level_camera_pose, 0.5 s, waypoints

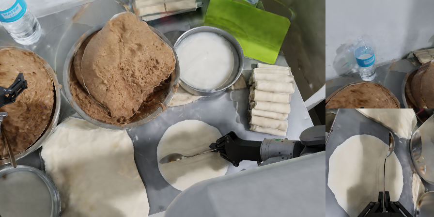R 135 909 168, -75 63 19, -29 -58 76, 3. L -336 685 268, -1 59 81, 100 -1 2, 70. Camera 951, 0 96 29, 100 0 0
R534727292425563519471442576003 L416671317499559581600499502070

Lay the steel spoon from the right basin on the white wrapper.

R534733292425563519471442576000
